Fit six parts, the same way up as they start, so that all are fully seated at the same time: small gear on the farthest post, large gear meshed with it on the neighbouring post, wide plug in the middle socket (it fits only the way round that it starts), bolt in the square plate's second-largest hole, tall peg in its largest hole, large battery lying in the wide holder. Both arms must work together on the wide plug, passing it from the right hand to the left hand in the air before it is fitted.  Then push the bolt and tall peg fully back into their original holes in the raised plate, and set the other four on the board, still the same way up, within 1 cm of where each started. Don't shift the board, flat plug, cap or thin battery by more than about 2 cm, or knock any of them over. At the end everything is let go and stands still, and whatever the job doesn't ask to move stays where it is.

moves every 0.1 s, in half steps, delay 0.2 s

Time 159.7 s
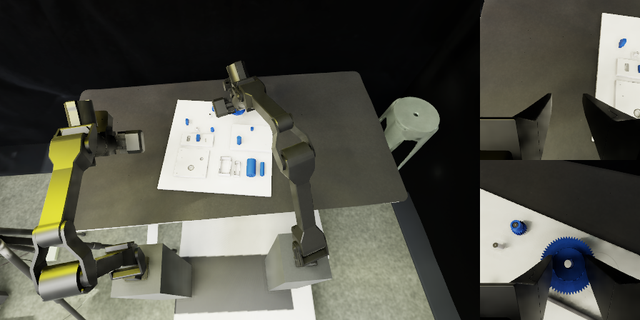C562 R498702416483584551594500533029 L412674361497582556600500506032

R526504503
R524506502500504500490
R520502503
R516506501
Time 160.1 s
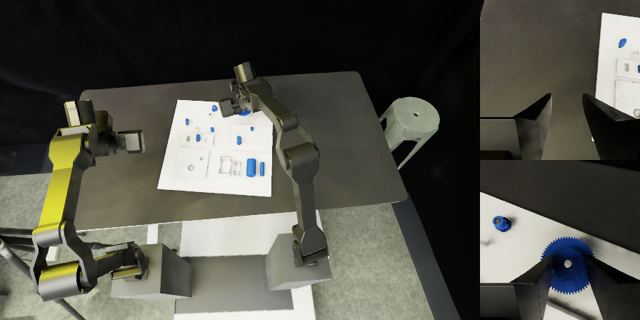C562 R503703417484585551595500531029 L412674361497582556600500506032

R514508502
R512510502502502500490
R510510502
R510510502
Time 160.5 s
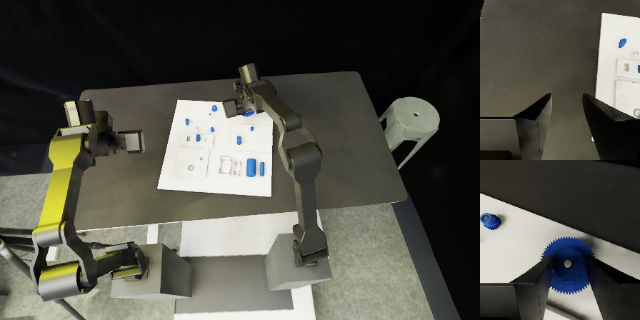C562 R506704417484584551595500530029 L412674361497582556600500506032

R510506502
R510504502
R510506502500502500490
R508506501
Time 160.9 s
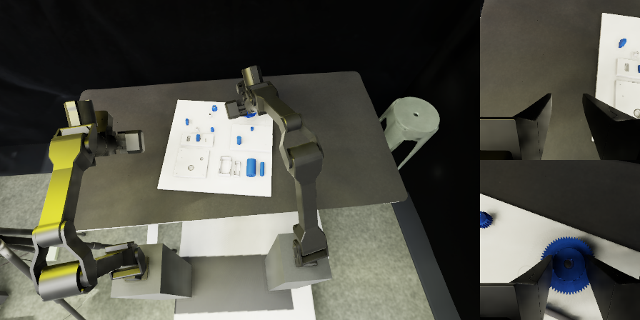C562 R508706417485584552596500529029 L412674361497582556600500506032

R504502501
R502504500
R500506500
R500510500
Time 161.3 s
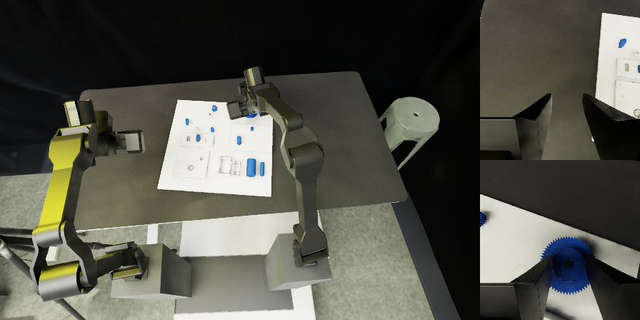C562 R509707417485584552596500528029 L412674361497582556600500506032

R500510500
R500508500
R500508502
R502508500
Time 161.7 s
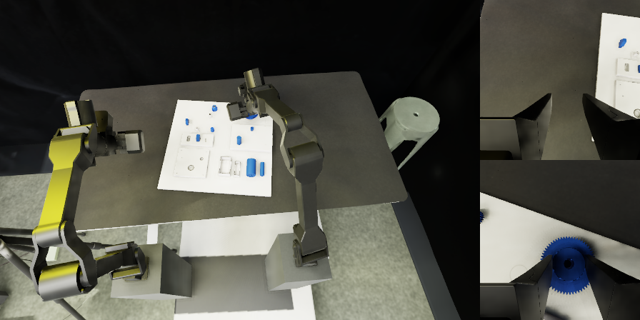C562 R509709417485584552596500528029 L412674361497582556600500506032

R502508500
R502506502
R500504502
hold
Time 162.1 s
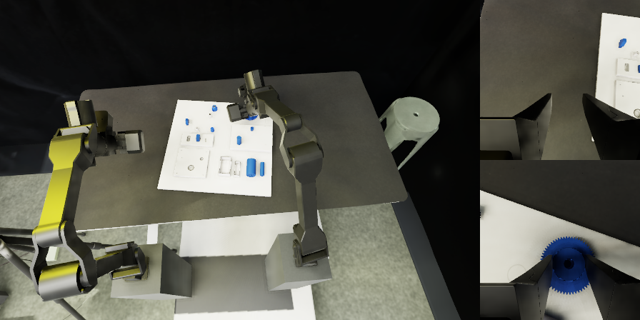C562 R509710417485584552596500528029 L412674361497582556600500506032

hold
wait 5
R500500500500500498521
R500500500500500500521
R500498502500500500516
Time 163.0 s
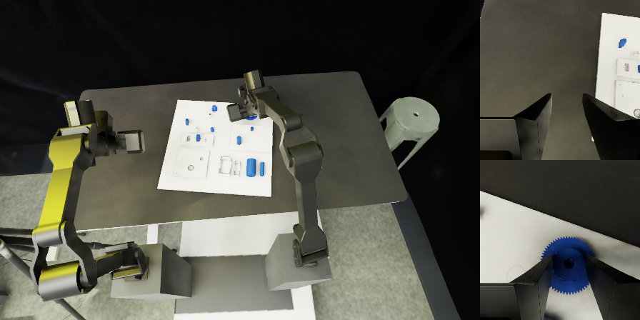C562 R509711418485584552596500528033 L412674361497582556600500506032

hold
R494478499
R492458499500498500500
R481464503502496500500
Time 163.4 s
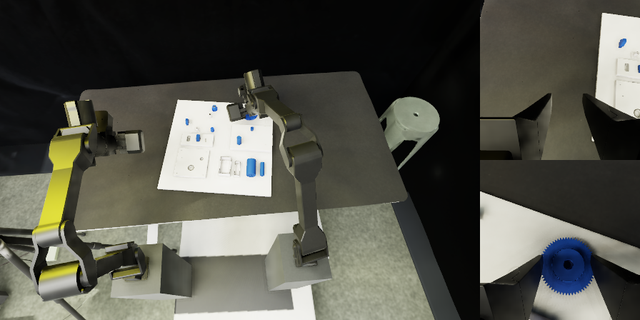C562 R509710418485584552596500528049 L412674361497582556600500506032

R475480504
R473490505502496500500
R471490505502494502500
R473492505
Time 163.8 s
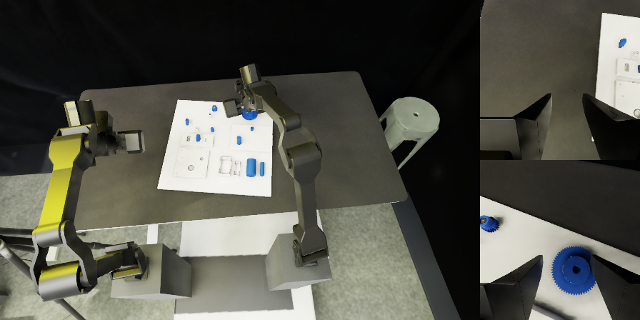C562 R504704418483584552595500531049 L412674361497582556600500506032

R475492504500496500500
R473494503500494500500
R471498503
R471498505500496500500
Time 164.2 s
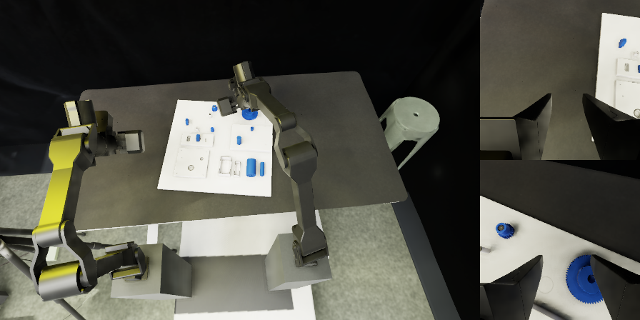C562 R500703419481583552594500534049 L412674361497582556600500506032

R471498505502494500500
R469496505
R471498505500496500500
R473498505500496500500
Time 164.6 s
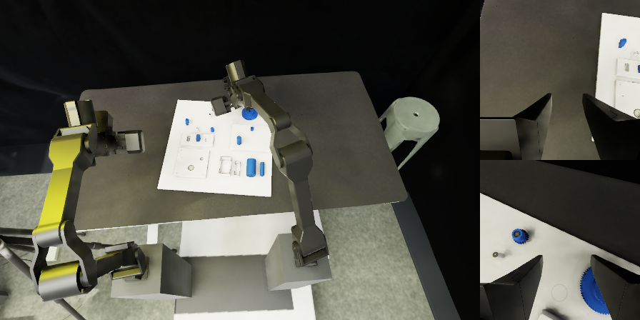C562 R494702420479583552593500537049 L412674361497582556600500506032

R473500503502496500500
R473502505502496500500
R472502507502494500500
R471502505
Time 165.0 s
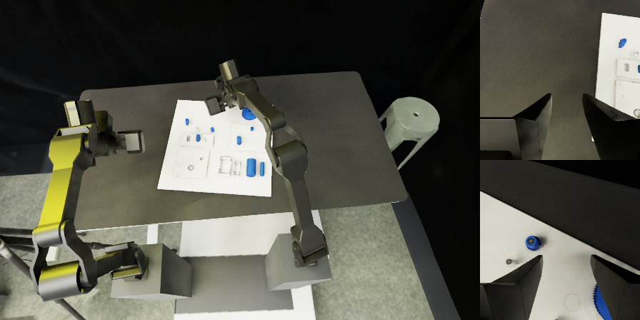C562 R488702421477582552592500540049 L412674361497582556600500506032

R471504503500496500500
R473502505500496500500
R477502504500496500500
R481502505502496500500
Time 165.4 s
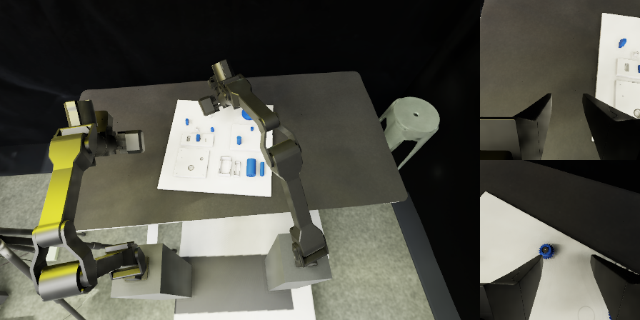C562 R482703422475582552590500543049 L412674361497582556600500506032

R481506503
R483510503500496502500
R487508504
R487506504
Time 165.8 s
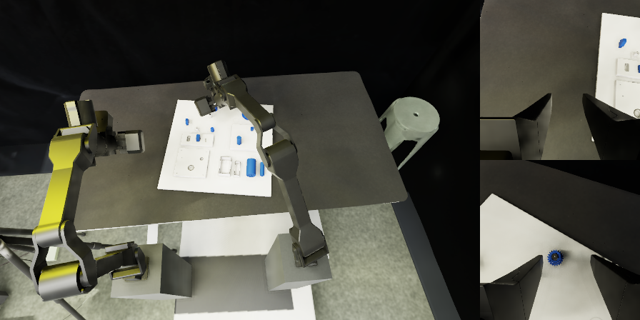C562 R478705423474581552589500545049 L412674361497582556600500506032

R487506502
R487506502500498500500
R489504502
R494504501
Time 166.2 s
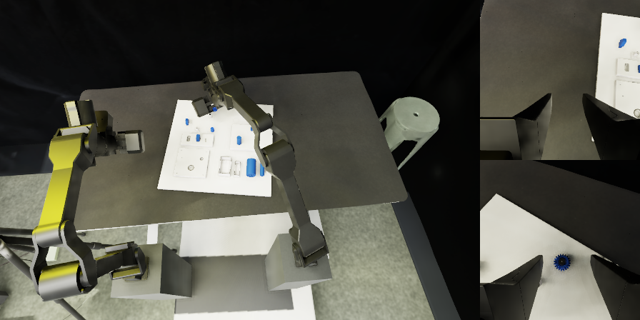C562 R476706423473581551589500546049 L412674361497582556600500506032

R496508499
R498508500
R500510500
R500510500
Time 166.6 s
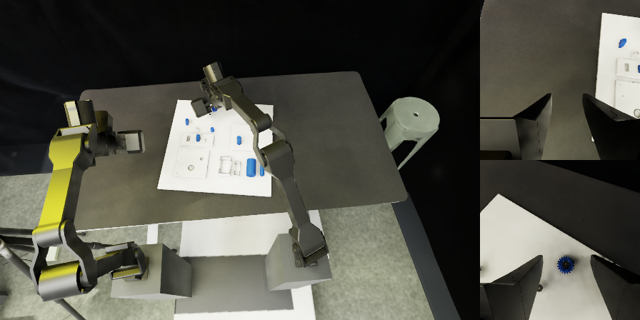C562 R475707423472581551588500547049 L412674361497582556600500506032

R500510502
R500510502
R500510500
R500510500
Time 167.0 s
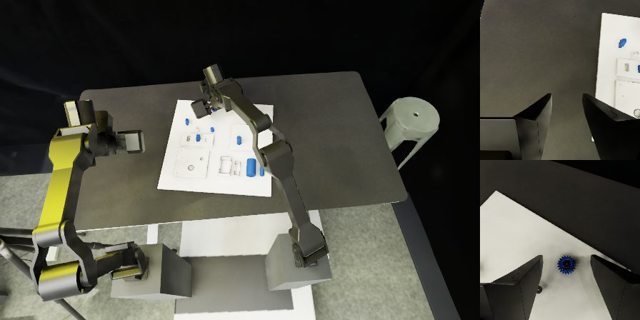C562 R475708424472581551588500547049 L412674361497582556600500506032

R500512500
R498508500
R500506500
hold
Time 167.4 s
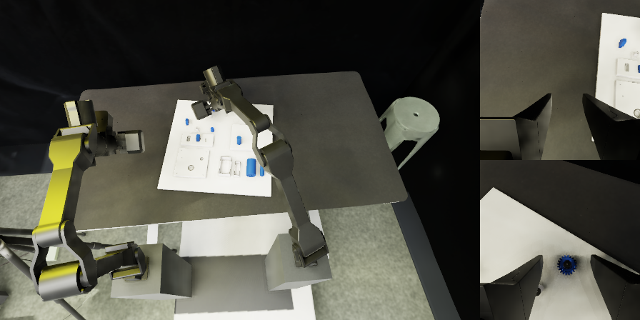C562 R475710424472581551588500547049 L412674361497582556600500506032

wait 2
R500500498500498500495
R500500500500498498495
R500500500500500500493
R500498500500500500493
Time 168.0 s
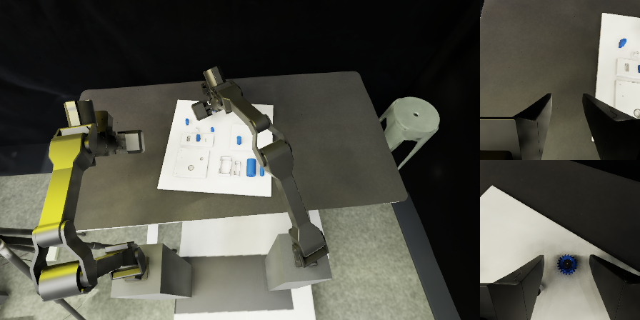C562 R475711424473581551588500547044 L412674361497582556600500506032

R500500500500500500493
R500500500500500500493
R500498500500500500493
R500500500500500500493
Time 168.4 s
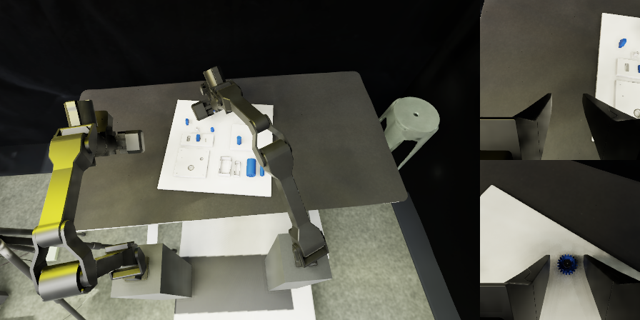C562 R475711424473581551588500547031 L412674361497582556600500506032

R500500500500500500493
R500502500500500500493
R500500500500500500495
R500500500500500500494
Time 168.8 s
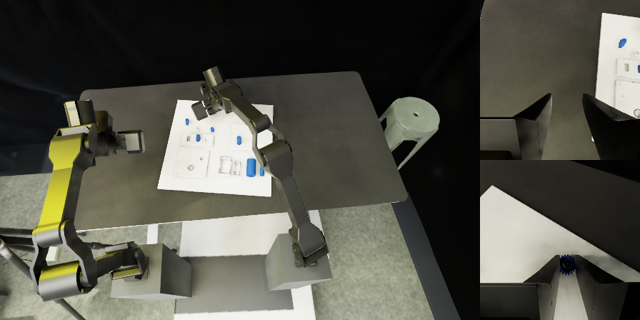C562 R475711424473581551588500547015 L412674361497582556600500506032

R500500500500500500495
R500500500500500500495
R500500500500500500495
R500500500500500500495
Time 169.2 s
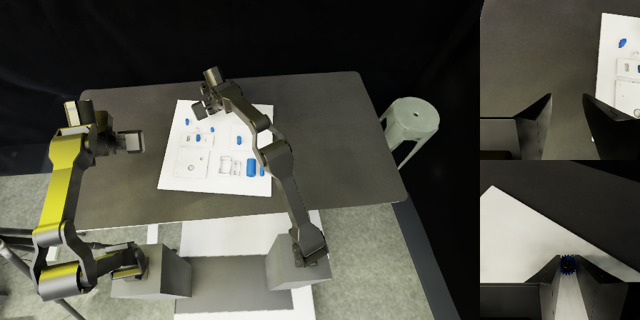C562 R475711424473581551588500547013 L412674361497582556600500506032

R500500500500500500506
hold
hold
hold
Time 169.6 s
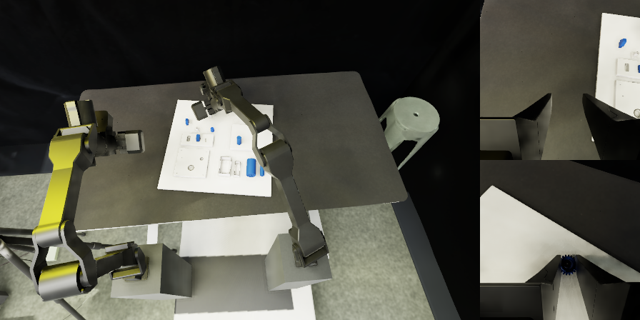C562 R475711424473581551588500547012 L412674361497582556600500506032

R500484498500500500490
R500466498
R507456493
R516456489
R523476486500502500490
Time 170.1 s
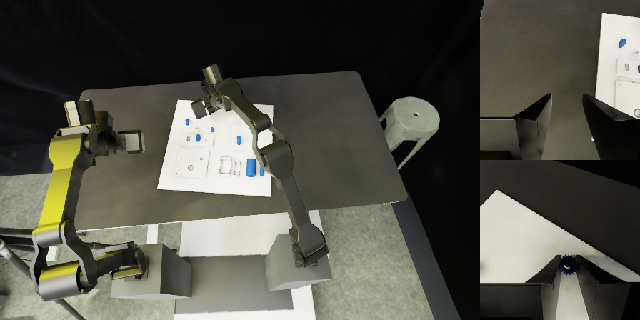C562 R475707423472581551588500547012 L412674361497582556600500506032

R525492484
R525500482500504500490
R525498484
R527496486500504500490
